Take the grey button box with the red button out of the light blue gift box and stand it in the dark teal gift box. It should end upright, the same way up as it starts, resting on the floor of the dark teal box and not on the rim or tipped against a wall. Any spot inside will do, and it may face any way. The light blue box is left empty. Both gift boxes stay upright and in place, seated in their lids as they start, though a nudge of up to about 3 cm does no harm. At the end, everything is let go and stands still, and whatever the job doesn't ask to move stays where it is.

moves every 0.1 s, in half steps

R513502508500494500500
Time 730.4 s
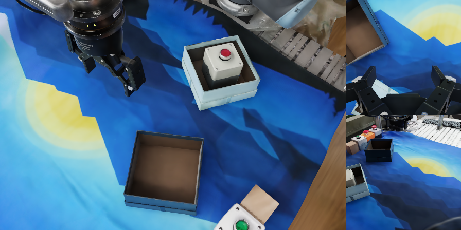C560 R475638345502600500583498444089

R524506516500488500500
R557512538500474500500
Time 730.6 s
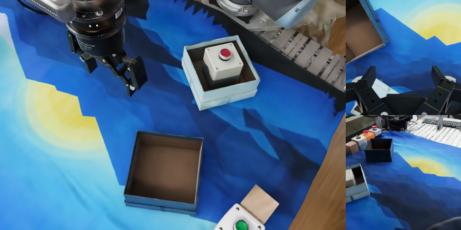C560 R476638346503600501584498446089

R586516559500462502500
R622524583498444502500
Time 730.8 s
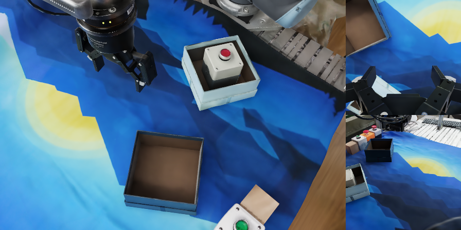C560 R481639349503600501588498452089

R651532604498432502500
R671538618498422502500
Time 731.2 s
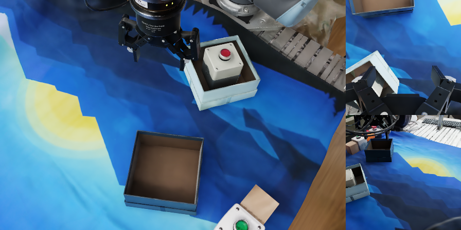C560 R500643362502600501598498481089

R689548631497412504500
R680552625499416504500
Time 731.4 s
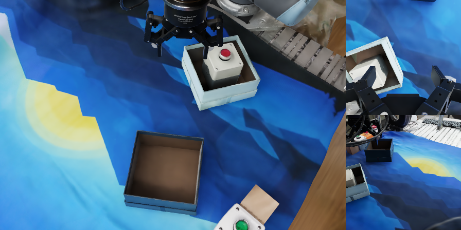C560 R512646370501600500600499499089

R669558617500420502500
R643562601500438502500
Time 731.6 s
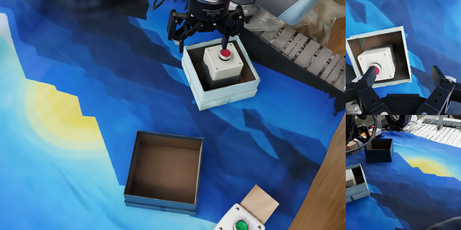C560 R522649377501600500599499516089

R620566585500454502500
R585560561500472500500
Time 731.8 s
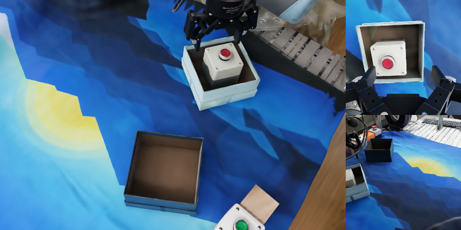C560 R530653383500600500596500527089

R556554540500484500500
R533538524500492500500
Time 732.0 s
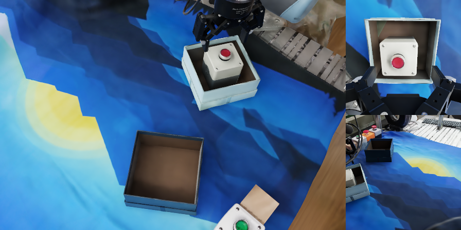C560 R534656385500600500595499530089

R516524513
R509514506
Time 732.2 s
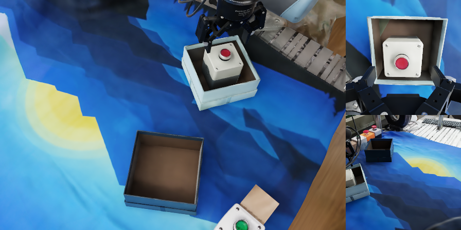C560 R535658386501600500595499532089

R504506503
hold
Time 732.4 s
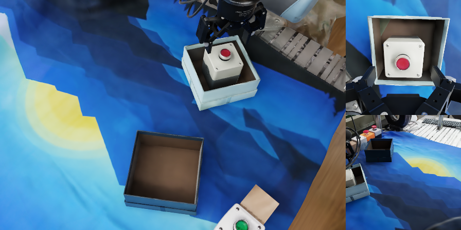C560 R536659387501600501595499532089

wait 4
R500508500
R500518500
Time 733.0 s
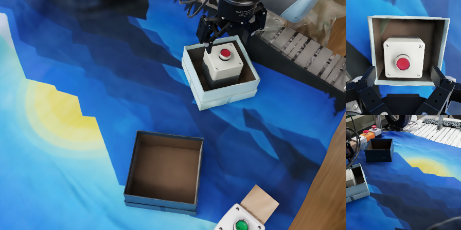C560 R536659387500600500595500532089

R500538500
R500554498500502502500
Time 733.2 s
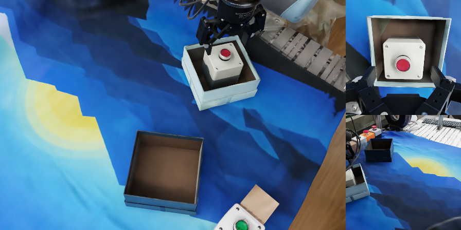C560 R536661387500600500595500532089

R500566500
R500572500
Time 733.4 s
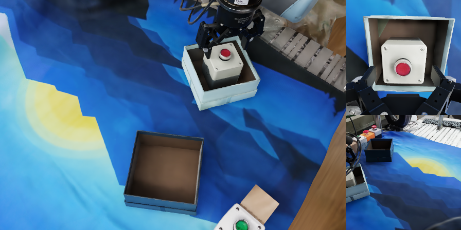C560 R536665386500600500595500532089

R500566500
R500560500
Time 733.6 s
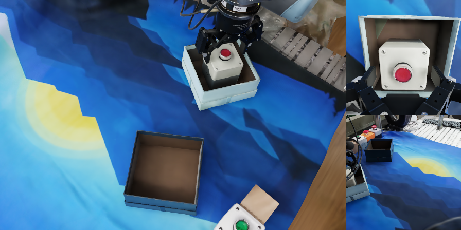C560 R536669386499600500595501531089

R500544500
R500534500
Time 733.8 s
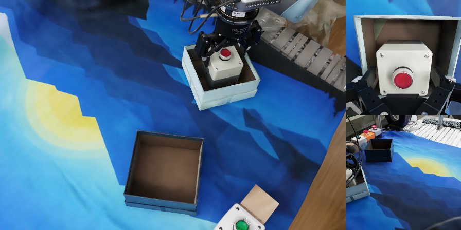C560 R536672386499600500595501531089

R500522500
R500512502
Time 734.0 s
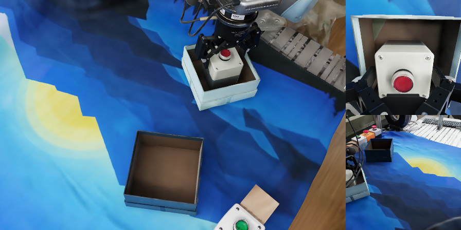C560 R536673386499600500595501531089

R500506502
hold
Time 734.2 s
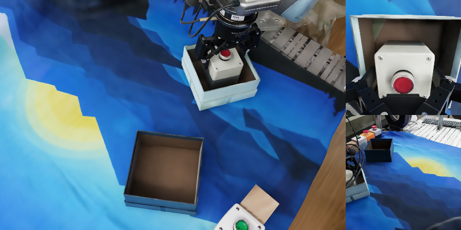C560 R536674386499600500595501531089

hold
hold
hold
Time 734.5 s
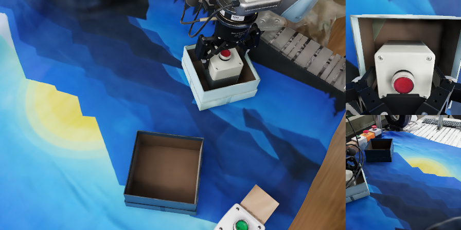C560 R536674386499600500595501531089

R498500500500500500460
R500500500500500500460
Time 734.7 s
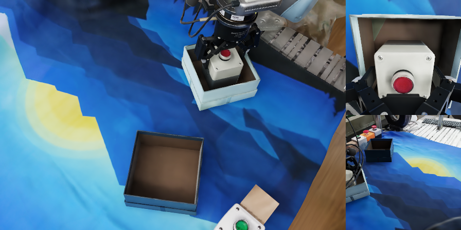C560 R536674387499600500595501531089

R500500500500500500460
hold
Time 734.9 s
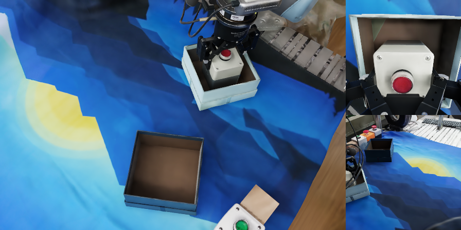C560 R536674387499600500595501531076

R500486500500500500460
R500472500500500500460
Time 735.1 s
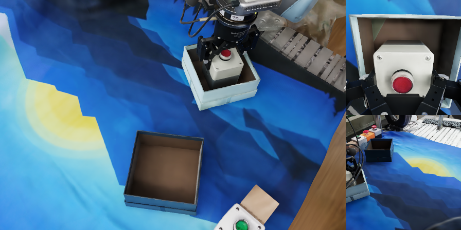C560 R536673387499600500595500531076

R500432500500500500460
R500396498
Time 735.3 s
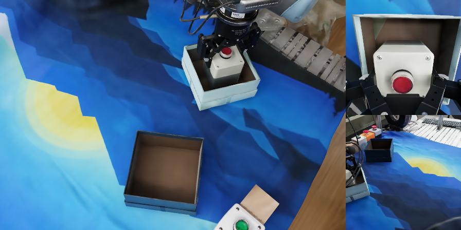C560 R536672387500600500595500531076

R494354487
R488322476
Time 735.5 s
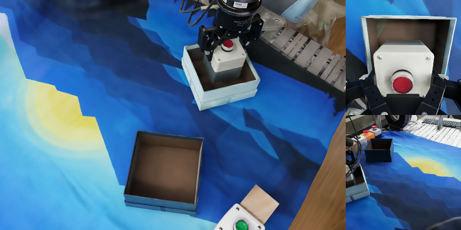C560 R536665386500600500595500531076

R467334430
R445358390
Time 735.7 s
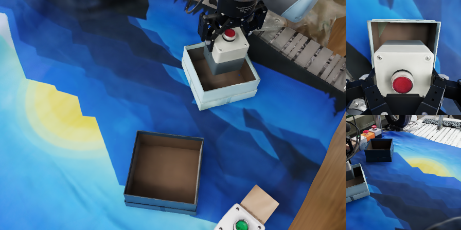C560 R534652383499600500595501531076

R426402348
R412440319
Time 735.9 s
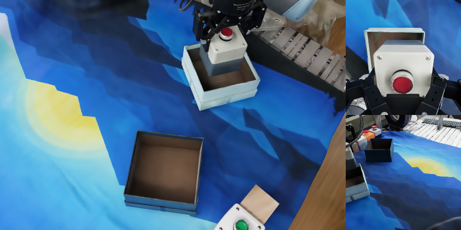C560 R530645375499600500595500531076

R405468304
R399484293
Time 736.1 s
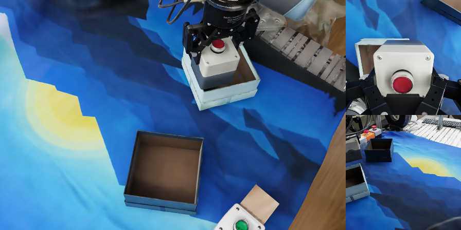C560 R524643363500600500595500531076

R397494288
R397500288
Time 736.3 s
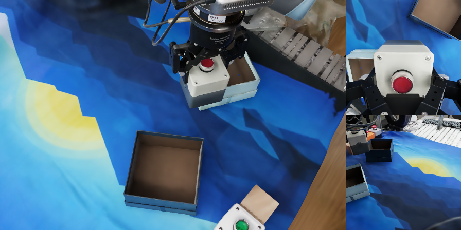C560 R518642351500600500595500531076

R402506297
R408512308
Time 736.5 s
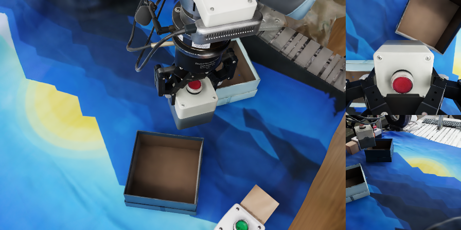C560 R512642339500600500595500531076

R422522335
R432530359
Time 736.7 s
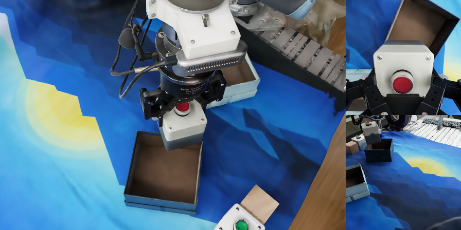C560 R507643328500600500595500531076

R452536399
R467538430
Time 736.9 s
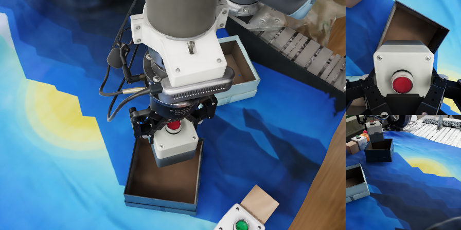C560 R503646321500600500595500531076

R481528456
R490518476
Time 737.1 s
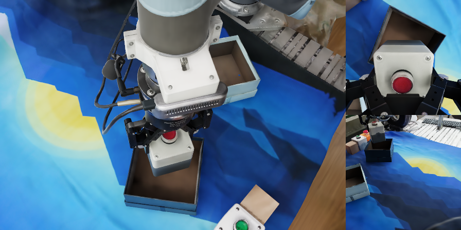C560 R502647319500600500595500531076

R496508487
R499504492
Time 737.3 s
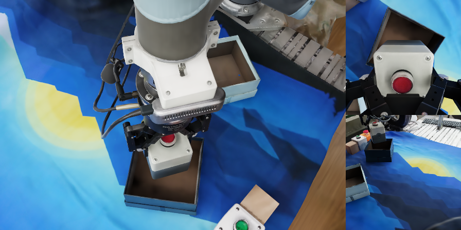C560 R501648318500600500595500531076

R499500494
R501500496
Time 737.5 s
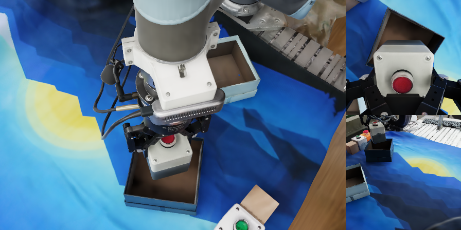C560 R501649318500600500595500531076

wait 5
R500512500
R500524500
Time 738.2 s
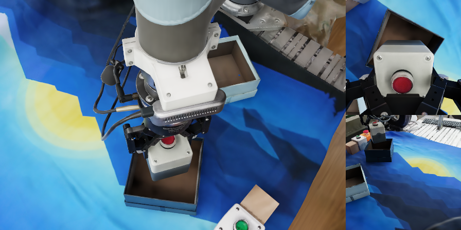C560 R501649317499600500595501531076

R500554500
R502580500
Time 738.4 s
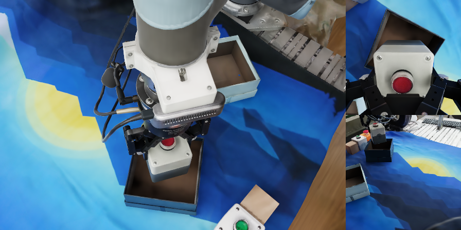C560 R501651317499600500595501531076

R502600500
R502612500
